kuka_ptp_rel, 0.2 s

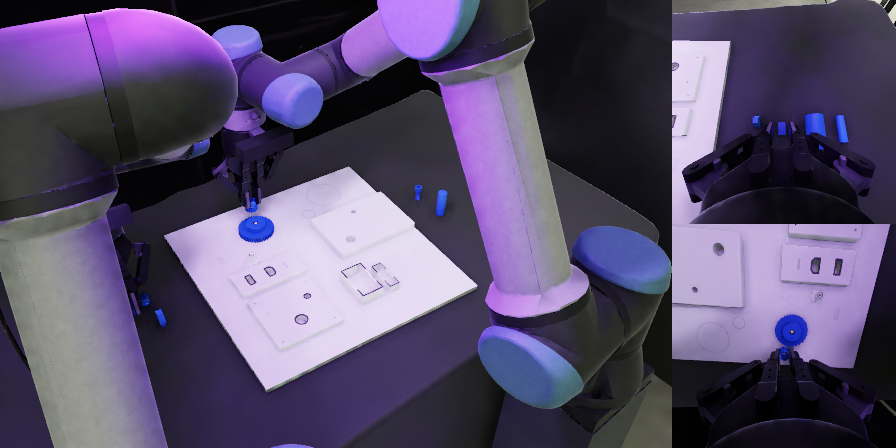R joints -176 -63 104 -131 -90 187, 581 -79 59, 0 0 -100, 6 100 0, 14. L joints -198 -61 100 -101 -95 171, 497 209 43, -47 6 -88, 13 99 0, 24. Camera -272 427 835, 59 -48 -65, -63 -77 0

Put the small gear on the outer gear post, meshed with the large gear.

R: PTP_REL {A1 0.03, A2 0.17, A3 -0.01, A4 -0.16, A5 0.00, A6 0.03}
R: GRIP(0.0)
L: GRIP(24.2)
